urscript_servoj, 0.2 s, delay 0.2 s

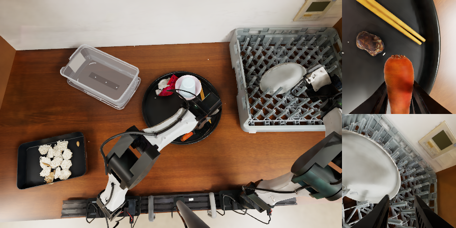R joints -44 102 69 0 -35 -66, 418 -521 211, 89 -6 -44, 26 -72 64, 32. L joints -49 119 88 -44 -3 -2, 294 -92 65, 18 -17 -97, -74 -68 -2, 29. Camera 26 34 897, 36 -2 -93, -5 -100 0
servoj([-0.7691, 1.7731, 1.1964, -0.0064, -0.6169, -1.1495]) # right
rq_move(169) # right
servoj([-0.8612, 2.0837, 1.5319, -0.7683, -0.0439, -0.0361]) # left
rq_move(176) # left

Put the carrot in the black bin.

servoj([-0.8440, 1.6967, 1.1780, -0.1165, -0.6887, -1.2132]) # right
servoj([-0.6746, 1.6476, 1.1608, -0.8118, 0.0049, 0.1233]) # left
rq_move(255) # left
